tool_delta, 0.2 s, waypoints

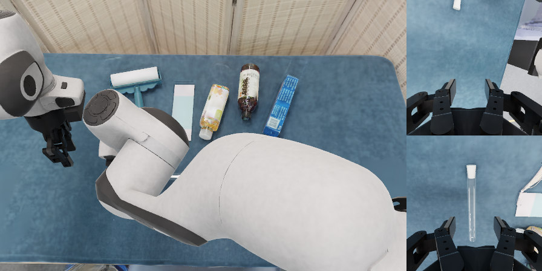R -107 728 229, 18 98 2, -1 -2 100, 55. L -323 641 228, 2 93 -36, 19 -35 -92, 42. Camera 858, 0 92 39, 100 0 0

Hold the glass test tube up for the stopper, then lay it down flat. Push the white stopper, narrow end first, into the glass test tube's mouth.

R495494496502501499501 L500500500500500500501
